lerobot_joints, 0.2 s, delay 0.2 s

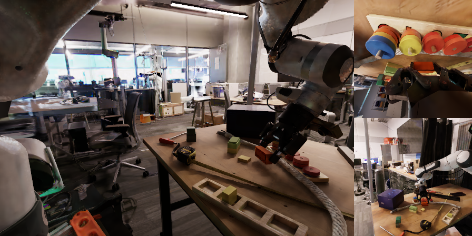R joints -37 55 33 -73 -11 90 -150, 587 -96 28, -47 34 -82, -59 -81 0, 64. Camera 71 -308 258, 62 75 -21, 77 -64 -3
{"j1.pos": -37.3, "j2.pos": 54.9, "j3.pos": 33.3, "j4.pos": -73.2, "j5.pos": -10.7, "j6.pos": 89.7, "j7.pos": -149.8, "grip.pos": 76}

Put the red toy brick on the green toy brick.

{"j1.pos": -43.9, "j2.pos": 35.4, "j3.pos": 39.5, "j4.pos": -94.4, "j5.pos": -8.8, "j6.pos": 104.5, "j7.pos": -141.8, "grip.pos": 28}
